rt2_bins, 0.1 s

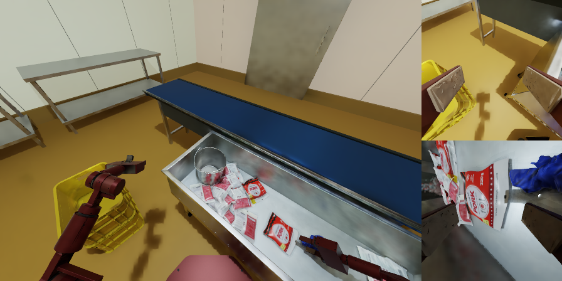R 282 -486 73, 47 56 -68, -44 -52 -73, 74. L 600 409 321, 76 1 -64, 1 -100 -1, 74. Base. Camera 129 0 932, 73 0 -68, 0 -100 0

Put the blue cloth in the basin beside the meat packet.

0 127 127 130 128 128 128 0 128 128 128 128 128 128 0 128 128 128
